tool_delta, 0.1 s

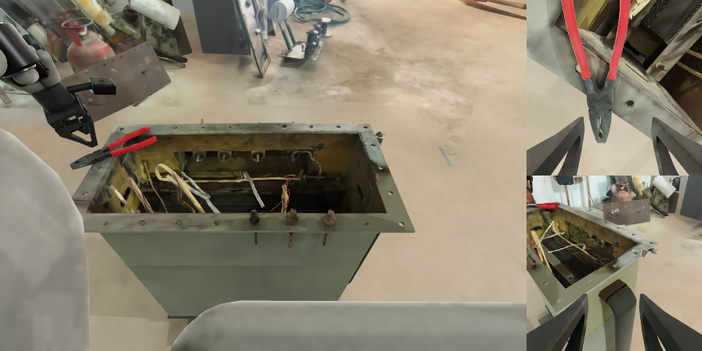R 460 304 301, -72 18 67, 68 1 73, 41. L -403 367 482, 10 99 12, 60 4 -80, 54. Base. Camera 1086, 0 72 70, 100 0 0

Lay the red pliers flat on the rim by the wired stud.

R498508492500500500501 L499495504500497500502 B500500500
